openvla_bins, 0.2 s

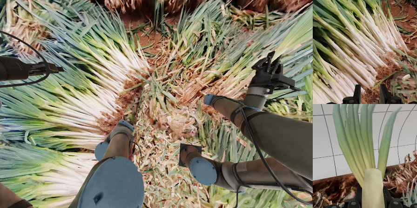R 572 -236 425, 37 -93 -7, 93 37 1, 30. L -474 -163 419, 11 -33 94, 97 -17 -17, 30. Camera 947, -7 -21 -98

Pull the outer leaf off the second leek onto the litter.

122 126 128 128 127 125 86 122 127 129 128 128 124 87
